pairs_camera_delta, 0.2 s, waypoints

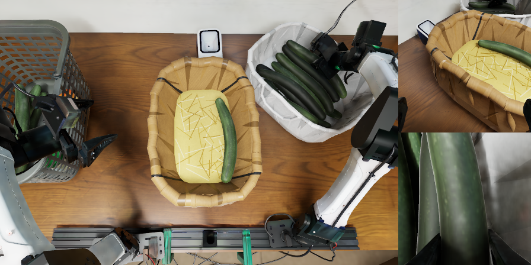R 411 -246 833, -18 -26 95, 69 -72 -7, 34. L -216 -25 518, 71 -38 58, 61 75 -26, 96. Camera 789, 2 -33 -94

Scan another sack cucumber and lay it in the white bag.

R: position x=+0 y=+0 z=+1 grip=+12 | L: position x=+0 y=+0 z=+0 rotation rx=+0.1 ry=-0.1 rz=-0.1
